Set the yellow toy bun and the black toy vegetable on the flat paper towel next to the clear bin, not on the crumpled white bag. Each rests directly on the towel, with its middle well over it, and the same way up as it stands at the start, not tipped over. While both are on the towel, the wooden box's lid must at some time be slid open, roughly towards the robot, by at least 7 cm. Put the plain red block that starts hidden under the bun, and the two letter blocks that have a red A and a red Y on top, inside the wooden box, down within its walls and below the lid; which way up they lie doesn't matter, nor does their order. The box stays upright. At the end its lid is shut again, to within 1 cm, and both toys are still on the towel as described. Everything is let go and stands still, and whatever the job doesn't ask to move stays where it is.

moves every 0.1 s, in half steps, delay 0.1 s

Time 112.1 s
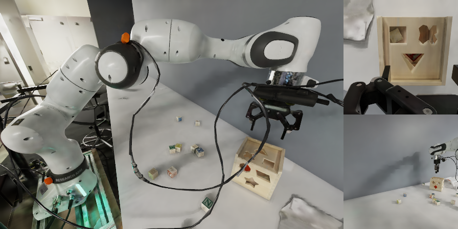C526 R584581355494600494423499564086e468518360

done
